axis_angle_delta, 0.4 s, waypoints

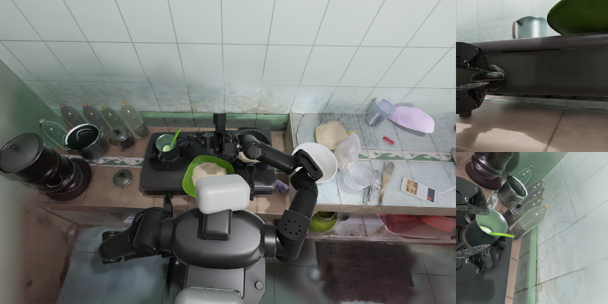R 473 165 430, 50 70 -51, 50 -71 -49, 44. L 255 317 93, 97 26 0, 0 2 -100, 14. Camera -128 -41 1395, 47 3 -88, 6 -100 0

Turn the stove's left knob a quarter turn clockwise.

right position: 0.0 0.0 0.0; rotation: 0.37 0.93 -0.01 0.2; gripper: 4.5
left position: 0.0 0.0 0.0; rotation: 0.01 0.28 0.96 0.4; gripper: 3.0
